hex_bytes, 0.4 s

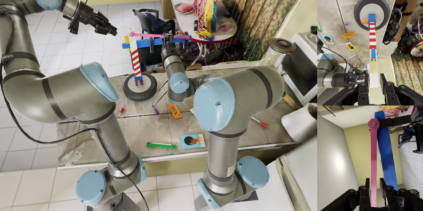R 16 558 777, -16 1 99, -19 98 -5, 25. L -219 507 763, 72 68 12, -17 1 99, 27. Camera 945, -2 83 56, 100 3 0

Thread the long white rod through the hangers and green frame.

7FE7FA7DE8107FD7EAB65800800800800800800B37
